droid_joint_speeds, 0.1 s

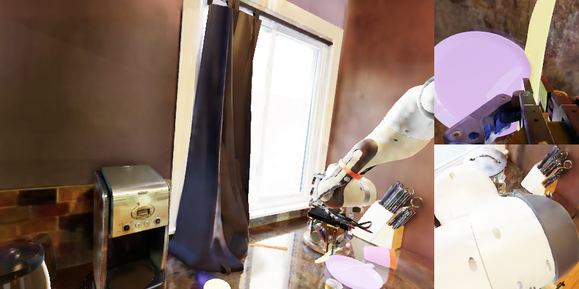R joints -4 9 -20 -139 0 149 58, 448 -210 82, -2 -5 -100, 99 15 -2, 15. Camera 50 619 538, 84 -54 -10, -54 -84 8

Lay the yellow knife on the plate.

[-0.16, -0.19, -0.17, -0.19, -0.32, 0.04, 0.75, 1.00]
